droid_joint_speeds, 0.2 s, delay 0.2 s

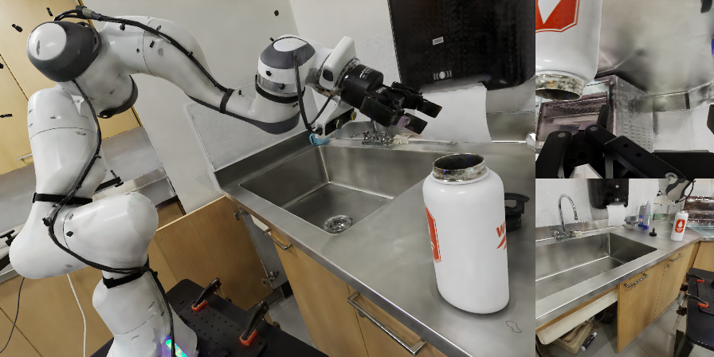R joints 46 27 -90 -124 -36 151 84, 443 -480 260, -7 -79 -61, 100 -7 -2, 88. Camera -67 -581 400, 65 69 -31, 61 -72 -32

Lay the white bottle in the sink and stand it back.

[0.24, 0.39, -0.37, -0.42, -0.12, 0.36, 0.18, 0.00]
